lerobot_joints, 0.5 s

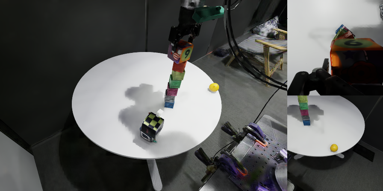R joints -1 10 -2 -112 0 122 4, 594 -28 376, 1 0 -100, 13 99 0, 87. Camera 228 486 687, 55 -45 -71, -62 -78 1
{"j1.pos": -1.0, "j2.pos": 10.0, "j3.pos": -1.8, "j4.pos": -111.8, "j5.pos": 0.4, "j6.pos": 121.7, "j7.pos": 4.3, "grip.pos": 99}

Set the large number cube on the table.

{"j1.pos": -1.0, "j2.pos": 10.9, "j3.pos": -1.7, "j4.pos": -110.8, "j5.pos": 0.2, "j6.pos": 121.2, "j7.pos": 3.9, "grip.pos": 33}
